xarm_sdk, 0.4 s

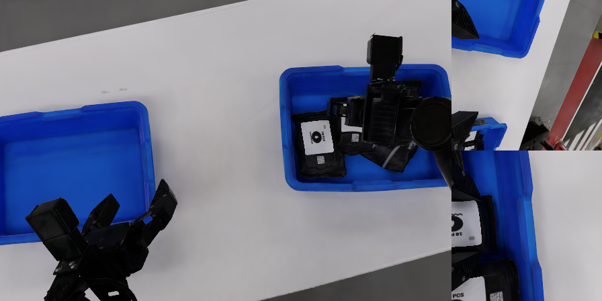R 541 -264 26, 36 -10 -93, -29 -96 -1, 66. L 430 152 210, 72 -35 -60, -6 -89 45, 91. Camera 219 66 1060, 27 -6 -96, -22 -98 0
right.set_servo_cartesian([540.7, -264.0, 25.5, -179.3, -21.9, -17.2])
right.set_gripper_position(538)
left.set_servo_cartesian([429.6, 151.8, 210.3, 143.2, -41.4, 22.7])
left.set_gripper_position(748)

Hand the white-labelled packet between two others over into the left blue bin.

right.set_servo_cartesian([539.0, -264.3, 27.5, -179.5, -21.7, -17.1])
right.set_gripper_position(482)
left.set_servo_cartesian([430.0, 145.2, 209.8, 140.0, -39.3, 23.8])
left.set_gripper_position(749)
